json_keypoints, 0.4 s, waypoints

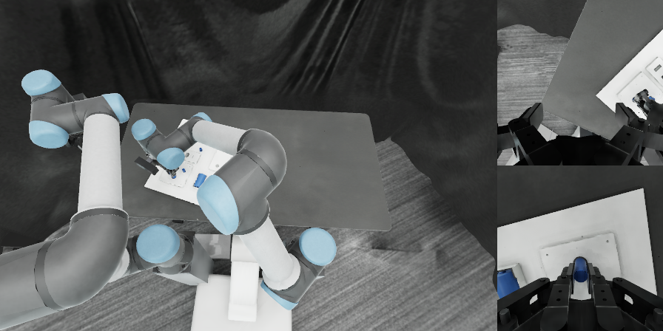R 323 298 57, -5 -7 -100, 53 85 -9, 15. L 320 500 274, 0 0 -100, 42 -91 0, 85. Camera -164 -27 1056, 46 0 -89, 2 -100 1
{"right": {"points": [328.9, 306.5, 176.3, 313.4, 283.1, 58.3, 331.7, 312.4, 55.2]}, "left": {"points": [319.9, 499.9, 393.6, 342.2, 452.4, 273.6, 298.3, 547.7, 273.6]}}

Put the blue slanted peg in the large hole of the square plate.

{"right": {"points": [320.9, 292.9, 176.8, 315.2, 285.2, 56.7, 325.9, 302.1, 56.8]}, "left": {"points": [320.5, 500.0, 394.4, 342.8, 452.6, 274.4, 298.6, 547.8, 274.4]}}
